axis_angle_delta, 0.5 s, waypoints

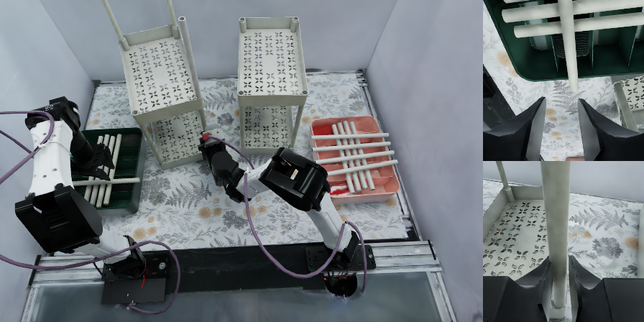R 389 86 126, 95 30 6, 30 -95 0, 14. L 239 370 176, -1 10 -100, 99 -12 -2, 34. Camera -173 -25 929, 49 0 -87, -4 -100 -2

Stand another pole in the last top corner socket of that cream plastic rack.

right position: 0.9 -0.5 0.3; rotation: 0.06 -0.15 -0.99 1.3; gripper: 0.0
left position: 1.0 0.0 -3.5; rotation: -0.61 -0.16 0.78 9.1; gripper: 3.4
